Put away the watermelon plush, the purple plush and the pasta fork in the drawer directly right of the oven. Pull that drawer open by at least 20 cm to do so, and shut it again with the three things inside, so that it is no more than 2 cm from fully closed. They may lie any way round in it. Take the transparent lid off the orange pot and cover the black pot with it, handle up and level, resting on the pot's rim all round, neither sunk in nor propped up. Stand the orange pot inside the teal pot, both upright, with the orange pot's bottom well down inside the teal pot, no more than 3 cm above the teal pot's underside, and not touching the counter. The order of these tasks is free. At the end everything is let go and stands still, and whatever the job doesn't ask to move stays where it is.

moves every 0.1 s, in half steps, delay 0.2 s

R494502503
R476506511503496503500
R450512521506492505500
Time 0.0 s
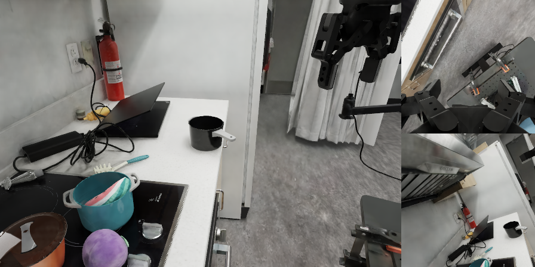C527 R560529351500600501592500539085

R415522532509488511500
R377532541512482514500
R342544543513478518500
R309556537515474522500
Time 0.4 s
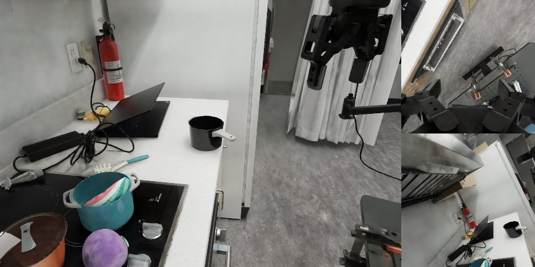C527 R553530354497600504591501542085

R282568528516470526500
R261578512519468529500
R248588491518466531500
R306572485514472524500
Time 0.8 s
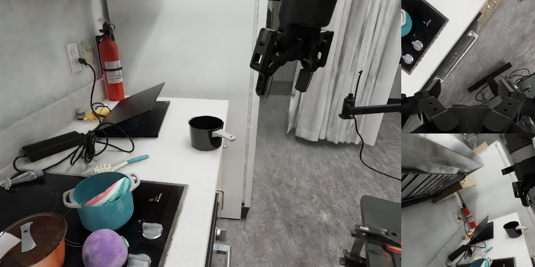C527 R530537359487599509585506552085

R304578467512472525500
R304584448511470527500
R295594429511470529500
R296600410512468531500
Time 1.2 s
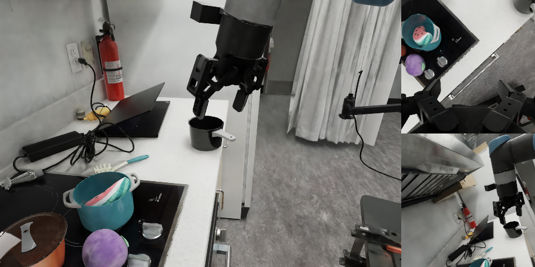C527 R505546357475596513577511563085

R307602399509468531500
R330596392509470528500
R357588396506474525500
R387574407505478521500
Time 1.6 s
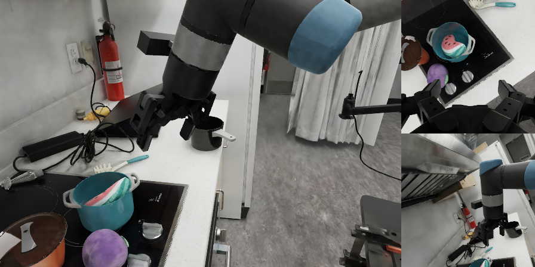C527 R480557347461591514566517573085

R420556428503484514500
R450538451502490510500
R471524470500494506500
R485514483
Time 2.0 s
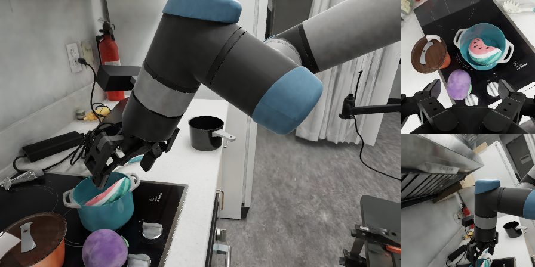C527 R467565337452587512558521579085

R493510490
R497506494
R500506494
R501506496
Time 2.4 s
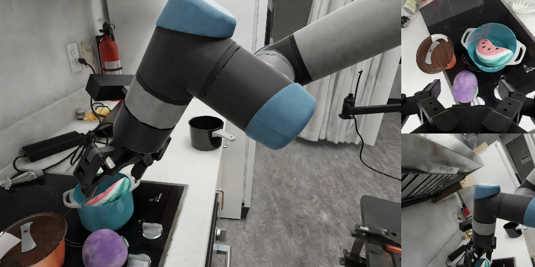C527 R466566335451586512556521580085

R500504497
R501504499
hold
hold
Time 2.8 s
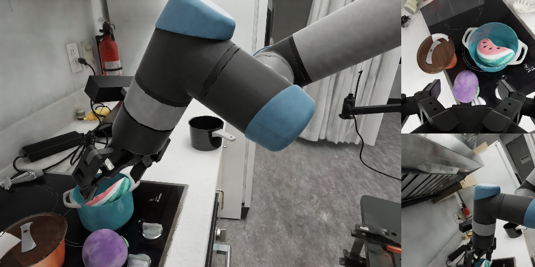C527 R466567335451586511556522580085

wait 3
R496500502500502497500
R482502502497504494500
R462506503494506489500
R436508501491510483500
R416514498486514476500
R398518495483516471500
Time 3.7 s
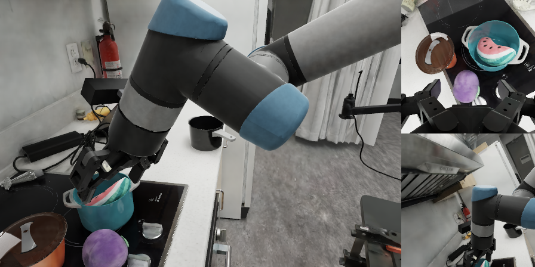C527 R463568335454588510558521578085

R388524488483520465500
R385528483483522462500
R387532477484524458500
R394534469486526457500
